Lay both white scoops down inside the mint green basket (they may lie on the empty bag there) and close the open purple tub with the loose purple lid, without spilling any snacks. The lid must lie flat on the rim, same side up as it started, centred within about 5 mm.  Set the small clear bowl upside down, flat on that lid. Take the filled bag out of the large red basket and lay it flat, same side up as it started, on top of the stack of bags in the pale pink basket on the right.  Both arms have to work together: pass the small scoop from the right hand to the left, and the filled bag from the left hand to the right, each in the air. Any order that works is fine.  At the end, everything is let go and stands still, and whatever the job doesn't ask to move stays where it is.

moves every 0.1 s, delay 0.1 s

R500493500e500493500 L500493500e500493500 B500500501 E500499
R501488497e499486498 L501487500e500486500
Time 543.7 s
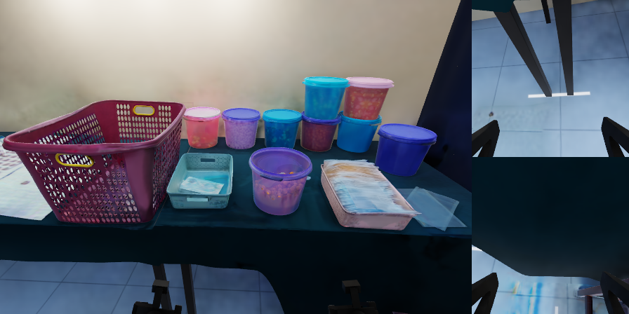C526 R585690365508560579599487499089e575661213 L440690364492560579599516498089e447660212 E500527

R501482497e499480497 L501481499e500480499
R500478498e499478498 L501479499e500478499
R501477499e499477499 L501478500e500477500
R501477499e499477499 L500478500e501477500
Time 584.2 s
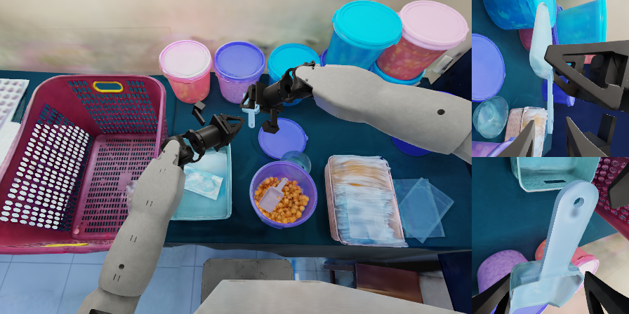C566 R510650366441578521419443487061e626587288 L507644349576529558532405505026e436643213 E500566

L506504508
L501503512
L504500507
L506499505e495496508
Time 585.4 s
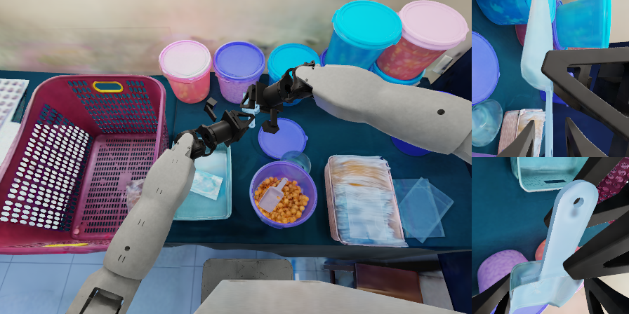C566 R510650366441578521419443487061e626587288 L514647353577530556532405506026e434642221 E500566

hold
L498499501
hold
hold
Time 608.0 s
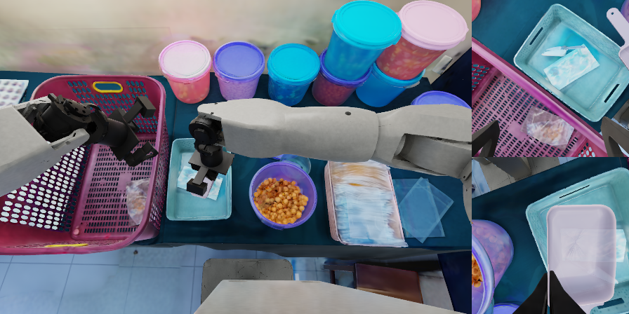C566 R484658308497597476406506534002e590594300 L442632325529591529561505421088e359563227 E500566

R464502505500494499500 L479492496495511503500
R473498499500495500500 L483490505499505502500
R478508499500496500500 L476492505499504504500
R482521501500497500500 L471497498496508505500
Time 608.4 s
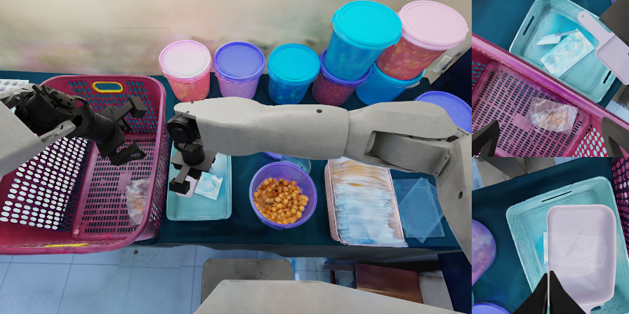C566 R472659309499597476404506527002e579595302 L437631323529594520551502414088e359559226 E500566

R481529504500497499500 L465498499496509506500
R485531499 L462501501498505506500
R489533495 L462504502499503506500
R495536496e489523483 L461507499497503506500
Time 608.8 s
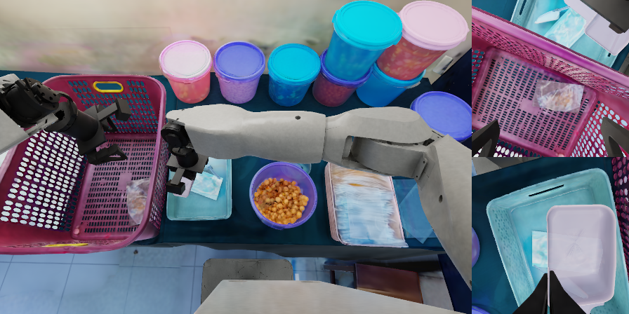C566 R467670311500597477403506524002e572598300 L424632323524596512542501409088e358556225 E500566

R499523498e495520485 L475505499498502504500
R499525496 L477505500499501504500
R498530496 L471507499498503505500
R496535501 L463509498497503506500
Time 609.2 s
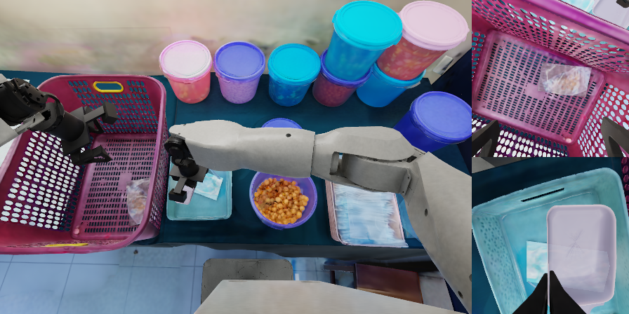C566 R467682310501597476403506524002e568606294 L414635323519598509538501408088e357553224 E500566

R497520498e492517484 L474505500499501504500
R496521497e491519481 L476504499499501504500
R496531493 L471507498498503505500
R498538495 L465510497497503505500
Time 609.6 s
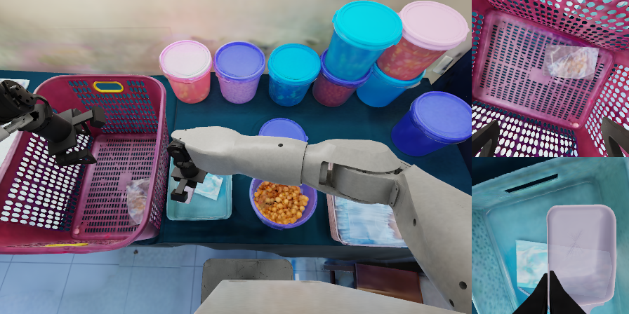C566 R465692312500597478403505524002e565611290 L403638323512599506535501406088e357552223 E500566

R499523495 L474506498498501504500
R497516498e491512485 L489501499
R497516499e491513484 L498499499
R497517498
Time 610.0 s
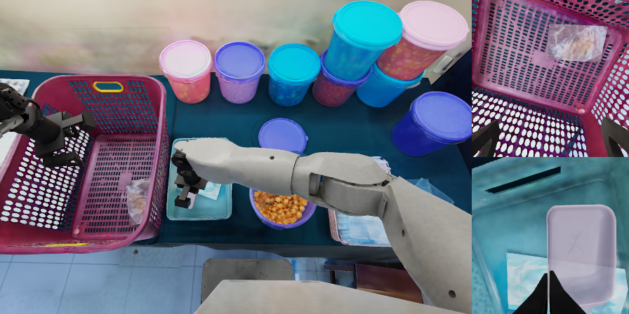C566 R465703312500597478403506524002e561616285 L394640322507600504533501406088e357552223 E500566

R500516494
R499509496
R499505499
R498505500e496505492
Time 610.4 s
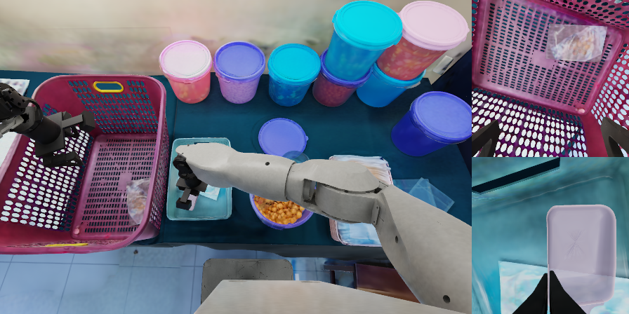C566 R465709310501597476403507524002e558618282 L394640322507600504533501406088e357552223 E500566

R499506500e495506491
R499507498
R500509494
R500507497
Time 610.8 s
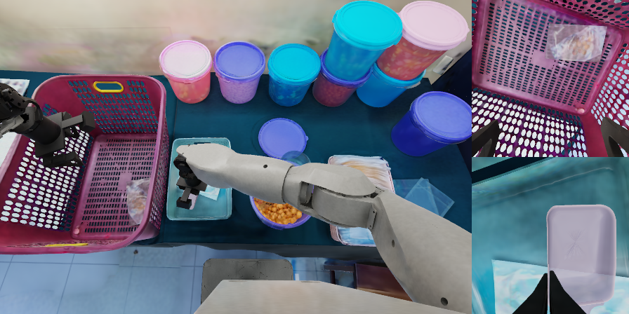C566 R465711311501597477403506524002e556620280 L394640322507600504533501406088e357552223 E500566

R499502500
hold
hold
R499498500
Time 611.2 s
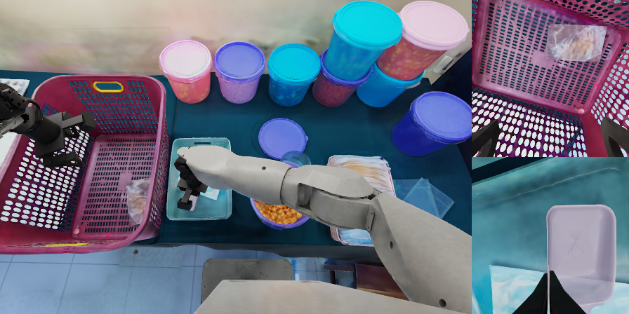C566 R465713311501597477403506524002e555620279 L394640322507600504533501406088e357552223 E500566

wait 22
R500499500500500500540 L503512496498493499500
R500499500500500500540 L505527492495485499500
R500499500500500500537 L505523492495489499500
R500499500500500500517 L508526493496490498500
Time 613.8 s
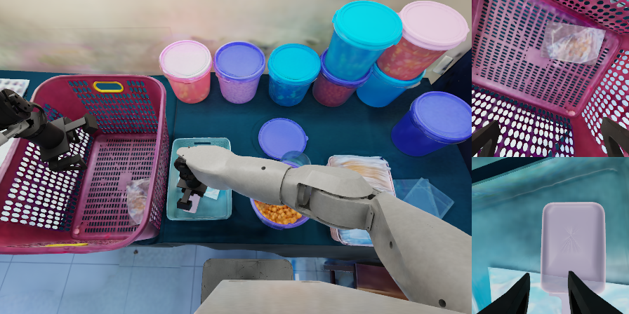C566 R465713311501597477403506524038e555620279 L395645320507600501544497410088e357554223 E500566

R500499500500500500506 L508528493496486498500
L504521494496489500500
R501483500 L505520494496492499500
R502468500 L506520495497490499500
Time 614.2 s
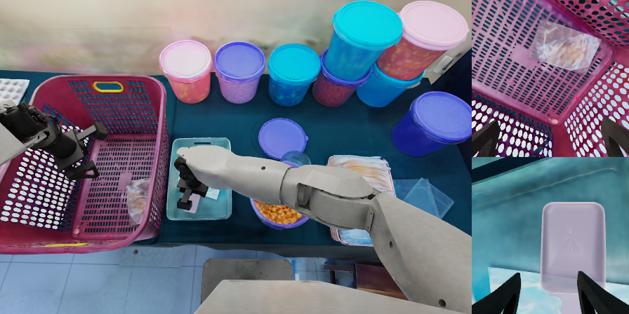C566 R464712311501597477403506524049e556620279 L397655317509600497557492418088e358559224 E500566

R503460500 L505522495497488499500
R505472505e514496505 L504516494497493499500
R506473506 L504516495497493499500
R506469502500501501500 L504518496497490499500
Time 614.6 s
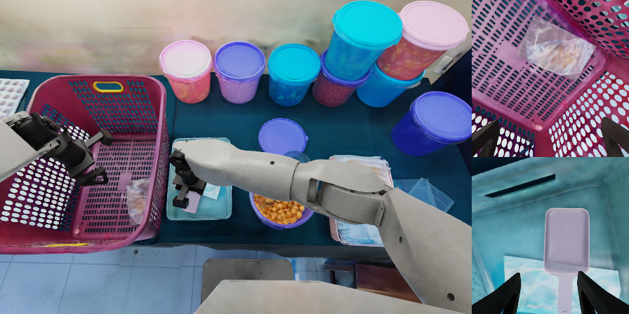C566 R464700311500597477403505523049e561619282 L399662314511599494567488427088e359564225 E500566

R505462499 L505521495496488498500
R504473501 L505516494497492498500
R504474505501500503500 L503515495497493499500
R504468506502499505500e521485515 L502515497497490498500
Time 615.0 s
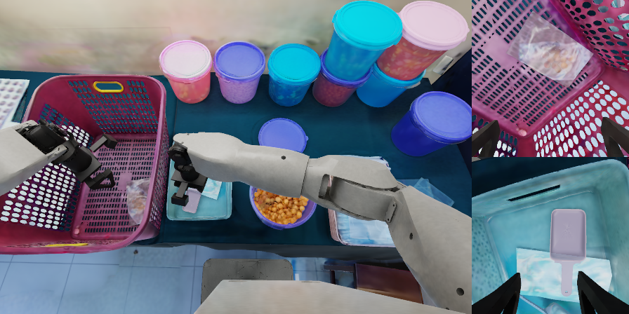C566 R465689310498597477403503523049e566617284 L400669312514599491575484436088e360567225 E500566

R506461505501499506500e525482517 L502516501497487498500
R506471510502500504500 L500509507499488499500
R505471510502500506500 L500512507499486498500e501498510
R504468507502499509500 L501515503498485497500
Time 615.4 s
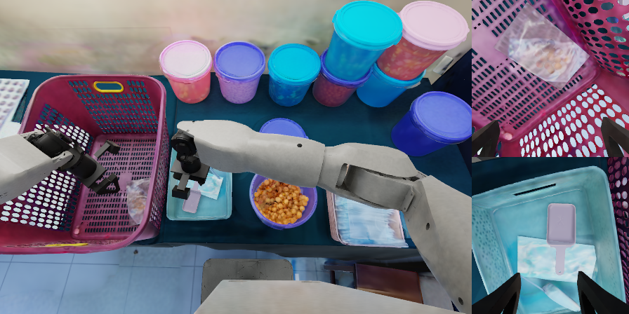C566 R466676313491597479402496521049e574612288 L401675309517598489581480445088e361567227 E500566

R504463504502498512500 L500514504498486497500
R506477506502499507500 L503509502499493498500
R507477507502499507500e520490505 L503513496498493498500
R504470507502498510500e523489505 L502516496497490497500
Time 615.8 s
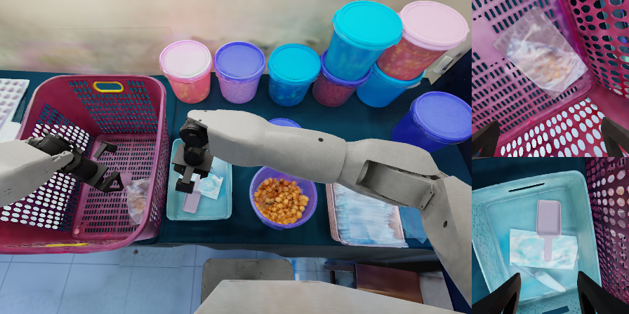C566 R467666314479596481403483519049e582610289 L401680310522597490588476460088e361568229 E500566

R503461508502497513500 L502518496496488497500
R506461513503498513500 L503518497497488497500e503504505
R507464511503498512500 L504517497498488496500e502503505
R507466508503498512500 L502514501498488496500
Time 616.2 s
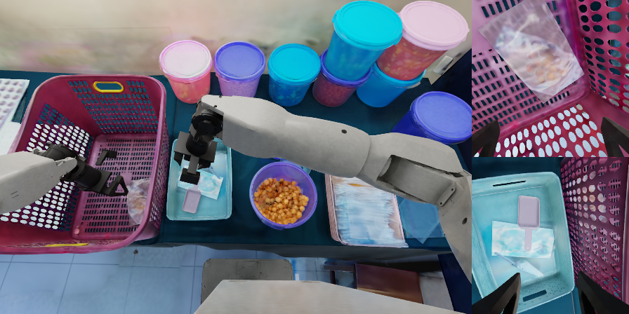C566 R467652317463591484407465515049e590608291 L402688306528595488592470477088e362571229 E500566

R503464507503497513500 L501512507499488496500
R502463508503497513500 L502516501498487496500
R503467508502498512500 L504518496498489497500
R497467507502497513500 L503521493497488497500
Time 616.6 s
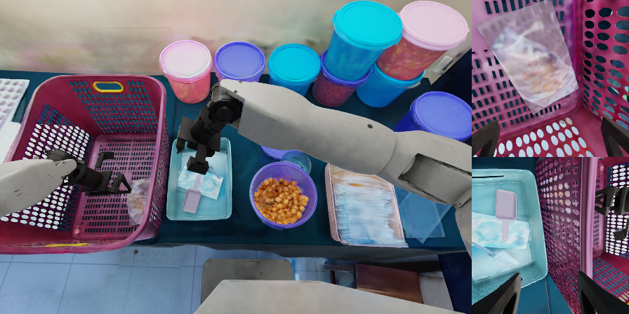C566 R467638320447584486415448509049e597606290 L402692308536593493593464494088e363574230 E500566

R492467506503497515500 L503521495497485496500
R493475504503498511500 L502516496497489496500e503504505
R488478502503497512500 L503517495497489496500e503505506
R480477502503496515500 L503517502498486496500
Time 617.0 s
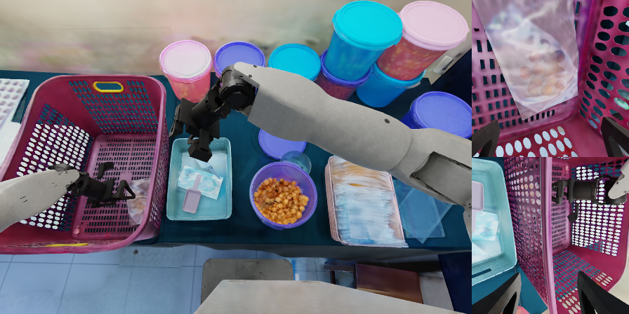C566 R464625324432573488427432503049e600605290 L403701303542591494590459513088e364577230 E500566

R485484501501498511500 L502510509500489497500
R483485501502498510500 L502506502499497499500
R480484502503498512500
R480484501502498511500
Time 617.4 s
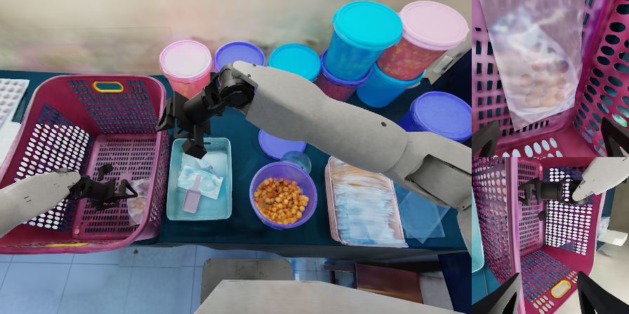C566 R457618325421560488440420497049e598607289 L404704305545589498587456523088e365579231 E500566

R488491499500498506500
R491492500501498505500e491506496
R490491502501499506500e491506496 Le499494505
R490493501500500506500 Le499493505
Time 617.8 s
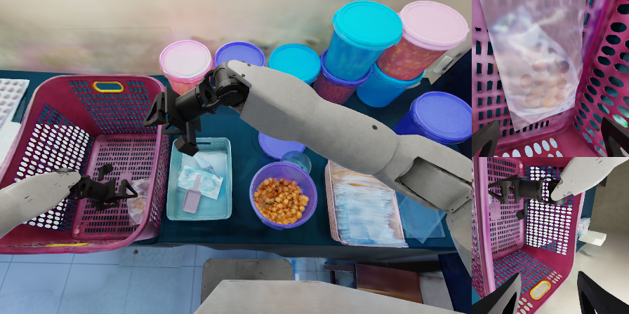C566 R452613325415552487449414493049e594609288 L404705304545589497587457523088e365579231 E500566

R491495498500499504500 L500495505
R493494500501499504500 L499493510
R494494501501499504500
R494494501501499503500 L500502493
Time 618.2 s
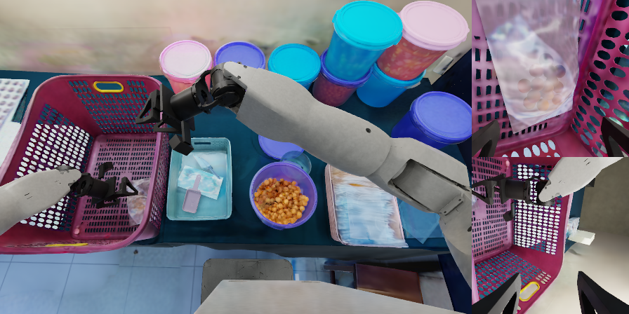C566 R448612325412546486455411491049e592611287 L404704307545589498587456523088e365578232 E500566

R494495501500499503500 L499501494
R495495501
R497497501 L501498501
hold
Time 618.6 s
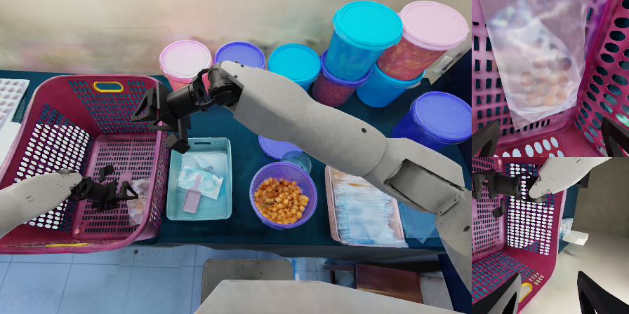C566 R446610326411543486458410491049e590611287 L404706304545589497587457523088e365578232 E500566

L500498501
hold
hold
hold
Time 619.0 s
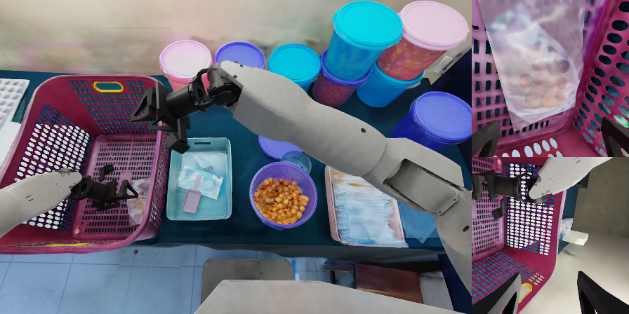C566 R446610326411543486458410491049e590611287 L404705305545589497587457523088e365578232 E500566

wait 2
L500502500
L499504502
L498506503
L501507503
L502507503
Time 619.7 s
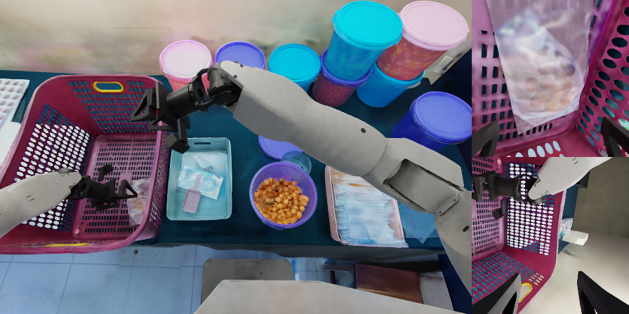C566 R446610326411543486458410491049e590611287 L403707305545589498587457524088e366579233 E500566

L501506503
L500506503
L500506503
R500498500 L500507503500499500500e503500509
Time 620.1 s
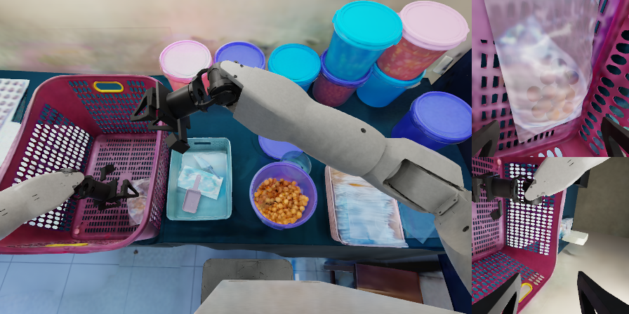C566 R446610326411543486458410491049e590611287 L403710306545589498587457524088e367581234 E500566

R500498500 L501506503e503499510
L500502509
L501500512
L501504506
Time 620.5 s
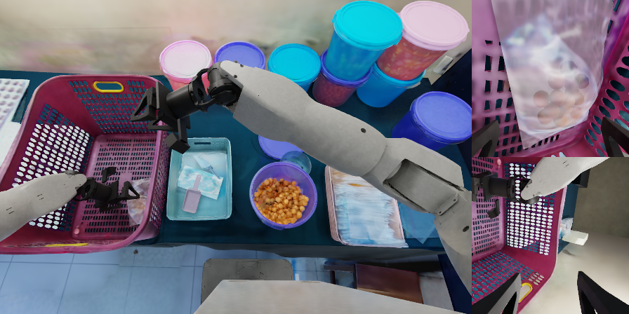C566 R446610326411543486458410491049e590611287 L402712307545589497587457524088e368582237 E500566

L501507501
L501508499
L502508498
L501508498
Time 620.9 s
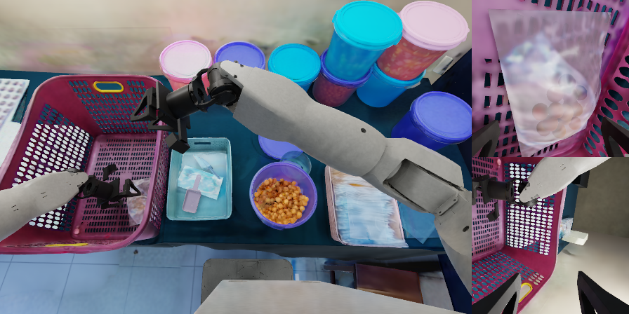C566 R446610326411543486458410491049e590611287 L402714308545589498587456524088e369584238 E500566

L501508499
L501508499
L502508499
L502508499
